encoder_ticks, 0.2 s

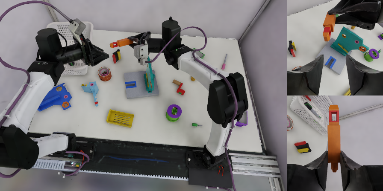R joints 30 111 88 9 -52 -76, 427 76 266, 12 98 -15, 43 9 90, 22. L joints -1 70 57 -7 49 -2, 341 174 284, 62 -76 -19, -71 -65 28, 42. Camera -122 -14 829, 46 2 -89, 7 -100 1
2395,3314,3052,2151,1456,1179,22,2038,2839,2697,1970,2601,2024,42

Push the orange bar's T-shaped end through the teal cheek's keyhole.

2403,3305,3076,2159,1449,1159,0,2049,2904,2773,1982,2647,1999,42
